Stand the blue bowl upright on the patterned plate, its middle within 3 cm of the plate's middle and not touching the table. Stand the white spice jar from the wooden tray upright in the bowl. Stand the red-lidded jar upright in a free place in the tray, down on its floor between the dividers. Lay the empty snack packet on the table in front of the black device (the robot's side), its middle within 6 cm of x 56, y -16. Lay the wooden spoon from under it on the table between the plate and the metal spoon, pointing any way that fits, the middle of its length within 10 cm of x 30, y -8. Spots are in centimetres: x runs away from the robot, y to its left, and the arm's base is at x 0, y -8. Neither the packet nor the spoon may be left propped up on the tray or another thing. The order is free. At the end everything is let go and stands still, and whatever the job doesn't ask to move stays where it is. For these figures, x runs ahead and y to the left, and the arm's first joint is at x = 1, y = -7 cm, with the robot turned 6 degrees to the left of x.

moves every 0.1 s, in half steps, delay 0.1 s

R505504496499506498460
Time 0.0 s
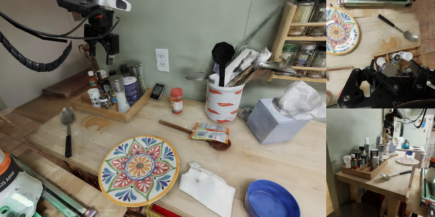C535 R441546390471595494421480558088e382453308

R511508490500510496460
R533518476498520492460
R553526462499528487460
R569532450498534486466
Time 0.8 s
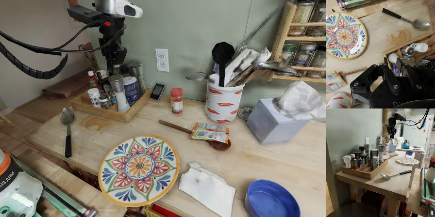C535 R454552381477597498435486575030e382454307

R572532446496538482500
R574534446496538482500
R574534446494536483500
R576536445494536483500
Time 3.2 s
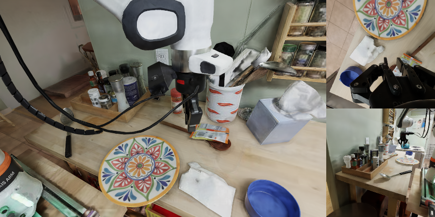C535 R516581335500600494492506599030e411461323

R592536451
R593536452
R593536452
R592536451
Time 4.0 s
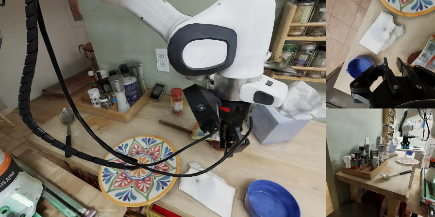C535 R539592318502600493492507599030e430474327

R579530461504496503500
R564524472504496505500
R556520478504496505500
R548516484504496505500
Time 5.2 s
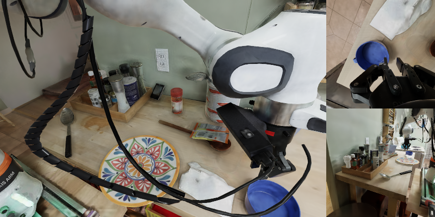C535 R555598307502600492492508599030e443487325

R515506500506496504500
R512504501506498504500
R509502505506498504500
R507500506505496502500
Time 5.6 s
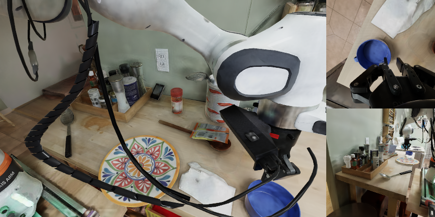C535 R556599306501600492492508599030e444489325

R505500506505496502500
R504500505505496502500
R504500503
hold
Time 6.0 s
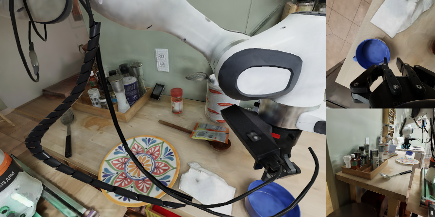C535 R557599307501600494491506599030e445490324

hold
hold
hold
R499512498
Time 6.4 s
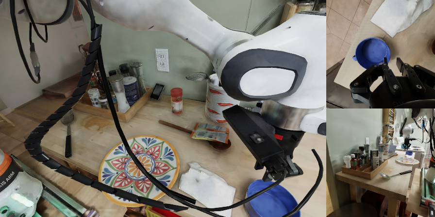C535 R557599307501600495490505599030e445490324

R499524494
R500544491
R502560490
R507562490
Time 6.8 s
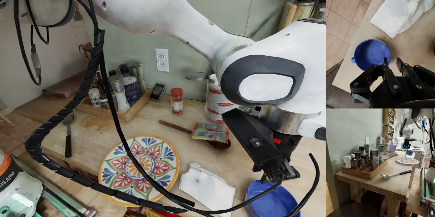C535 R556602307499600495490505599030e446491324

R511560490
R513548494
R514536496497500495500
R514524496499500494500
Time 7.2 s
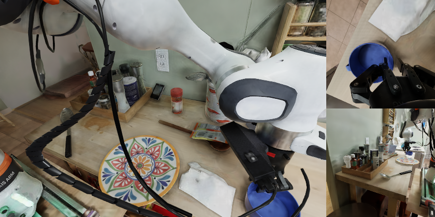C535 R555611306498600495490504599030e449495324

R514516496499500494500
R514510496499500494500
R511506495499500494500
R512504497499500494470
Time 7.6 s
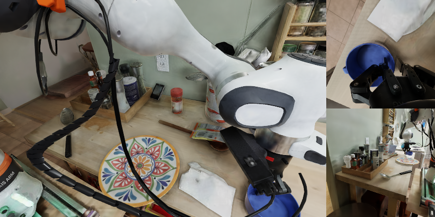C535 R556614306498600495490504599030e450497324

R510504498499500494470
R510502498497500495473
R509502496497500495483
R509502496497500495493
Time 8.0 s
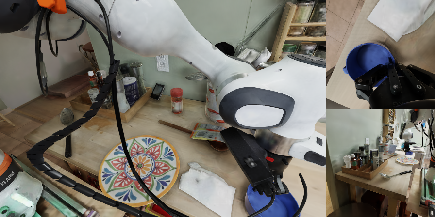C535 R556614306498600496490504599006e450497324

R507504497497500495494
R505504496497500495494
R503506496
R497498499
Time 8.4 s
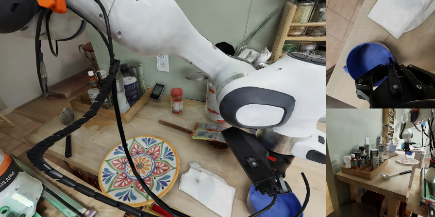C535 R558613306500600495490505599006e450497323

R494486501
R492472502
R492456502
R492456502
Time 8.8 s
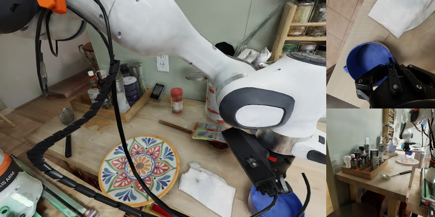C535 R558613306501600495490505599006e450497323

R492458502
R489466501
R487472500
R485474500
